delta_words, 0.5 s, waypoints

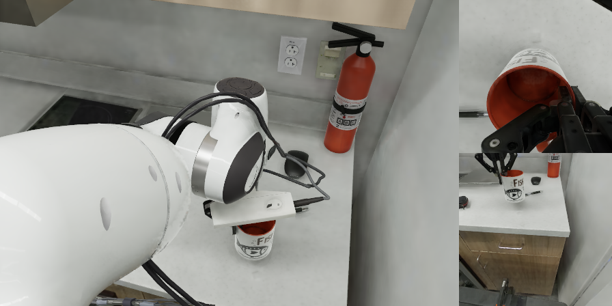R 14 641 434, 0 100 0, -98 0 -18, 5. Camera 764, 0 70 71, 100 0 0

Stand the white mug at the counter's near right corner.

R right 93 down 8 near 83 ccw 37 close 4
